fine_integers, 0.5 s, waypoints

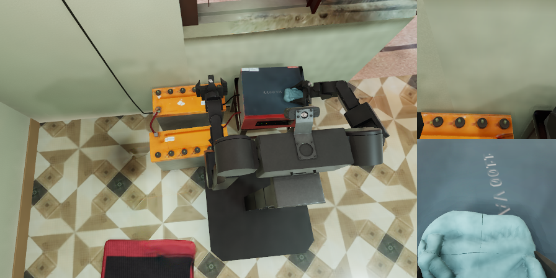R 403 -194 633, 18 82 -54, 98 -21 1, 72. L 448 233 759, 94 1 -35, 2 -100 3, 99. Camera -165 293 1837, 29 -2 -96, -8 -100 0
40316,-19389,63276,-18080,-14658,-9972,7211,44800,23299,75933,25673,576,17856,9885

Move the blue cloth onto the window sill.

40573,-19637,65471,-18694,-14110,-10357,6833,44800,23299,75933,25673,576,17856,9885
